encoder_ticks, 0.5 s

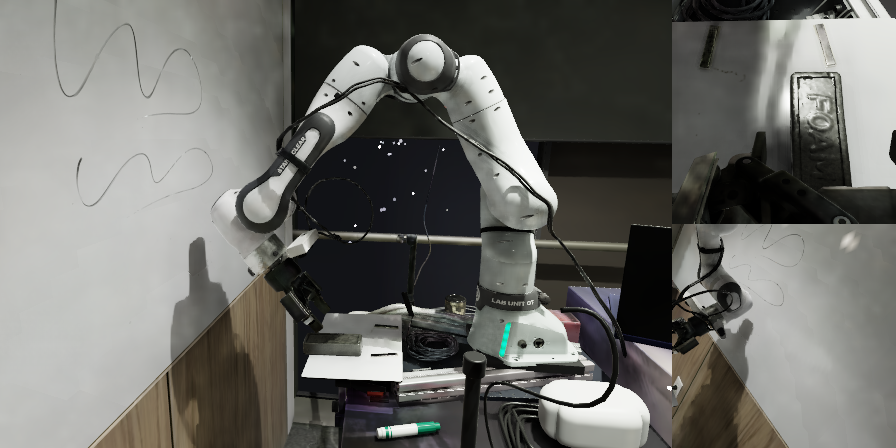R joints 0 26 6 -118 2 103 6, 392 58 121, -66 2 -75, 3 100 0, 89. Camera 261 904 526, 12 -97 -21, -99 -12 0
2049,2344,2111,705,2071,3223,2122,89

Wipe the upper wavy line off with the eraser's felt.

2050,2360,2110,685,2068,3257,2120,89
